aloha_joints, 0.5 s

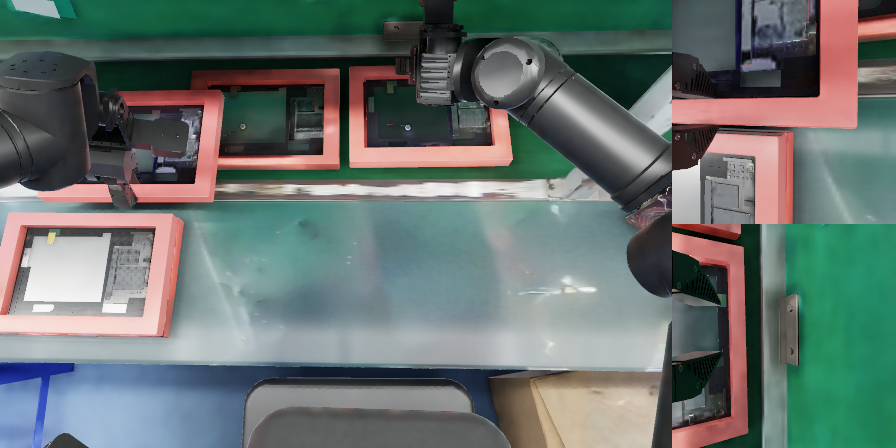R joints -77 -28 77 -71 -116 35 -56, 670 -113 133, 58 0 -82, 0 -100 0, 45. L joints 46 136 23 -103 35 36 -53, 451 394 104, 0 25 -97, -100 0 0, 24. Camera 149 1 852, 30 5 -95, 2 -100 -4
[0.811, 2.370, 0.397, -1.793, 0.617, 0.625, -0.925, 0.22, -1.341, -0.488, 1.342, -1.245, -2.031, 0.608, -0.975, 0.42]

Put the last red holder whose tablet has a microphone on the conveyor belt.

[0.937, 2.382, 0.405, -1.517, 0.566, 0.442, -0.969, 0.12, -1.341, -0.488, 1.342, -1.245, -2.031, 0.608, -0.975, 0.41]
